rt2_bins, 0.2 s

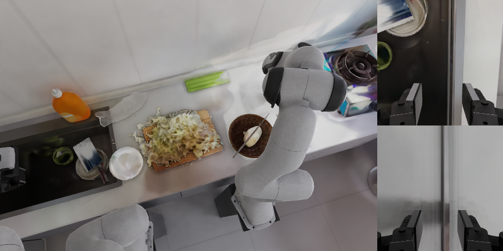R 468 -625 239, -2 1 -100, -4 -100 -1, 32. L 270 560 520, 0 0 -100, -100 0 0, 36. Camera -44 32 1372, 36 -11 -93, -28 -96 0

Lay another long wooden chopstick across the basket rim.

0 128 128 124 128 128 128 159 128 128 128 128 128 128 146
